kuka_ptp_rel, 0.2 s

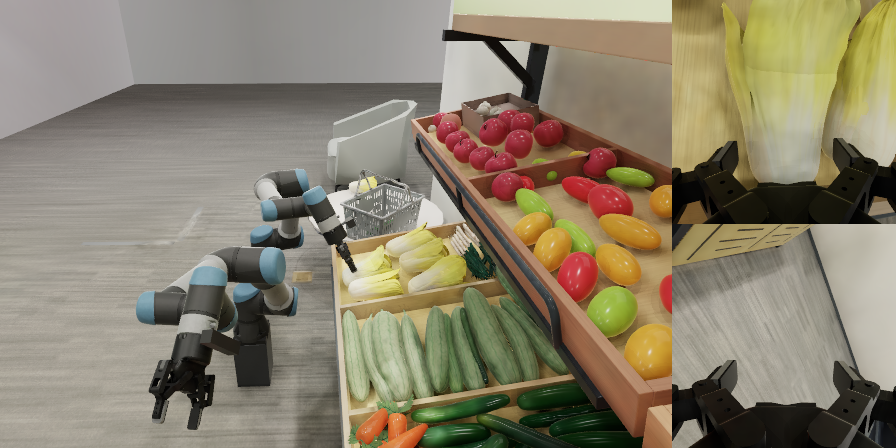R joints -276 -52 36 -131 -90 -68, 34 -1162 412, -10 -83 -55, -42 -47 78, 85. L joints -256 -62 54 -107 -68 -77, 409 -446 290, 46 -29 -84, 2 -94 34, 85. Camera 304 -1731 1091, 3 90 -44, 100 -4 0

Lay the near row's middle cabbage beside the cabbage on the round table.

L: PTP_REL {A1 0.27, A2 0.47, A3 0.12, A4 -0.71, A5 -0.11, A6 0.26}
L: GRIP(85.0)
